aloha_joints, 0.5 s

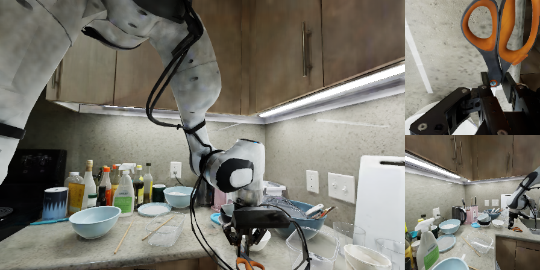R joints -35 19 11 -131 14 157 -64, 519 -220 60, 17 7 -98, -44 90 -1, 23. Camera -23 -292 374, 93 37 8, 37 -93 3
[-0.610, 0.332, 0.186, -2.285, 0.251, 2.743, -1.110, 0.26]

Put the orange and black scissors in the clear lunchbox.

[-0.389, 0.207, 0.184, -2.197, 0.015, 2.462, -0.566, 0.00]
